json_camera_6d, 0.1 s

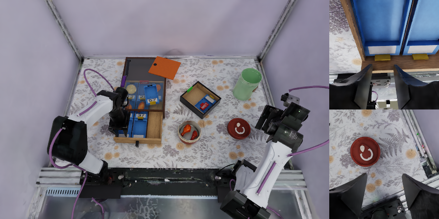R 428 67 814, 32 -20 93, 90 37 -23, 64. L -207 115 962, 6 53 85, 100 1 -8, 39. Camera 966, -2 -49 -87
{"right": {"position": [0.428, 0.067, 0.814], "rotation": [0.297, -0.908, -0.297, 0.900, 0.370, -0.230], "gripper": 0.064}, "left": {"position": [-0.207, 0.115, 0.962], "rotation": [0.047, -0.849, 0.526, 0.997, 0.006, -0.080], "gripper": 0.039}}

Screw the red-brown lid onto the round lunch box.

{"right": {"position": [0.424, 0.067, 0.829], "rotation": [0.281, -0.934, -0.219, 0.921, 0.327, -0.212], "gripper": 0.064}, "left": {"position": [-0.207, 0.106, 0.948], "rotation": [0.034, -0.858, 0.512, 0.997, -0.003, -0.072], "gripper": 0.038}}
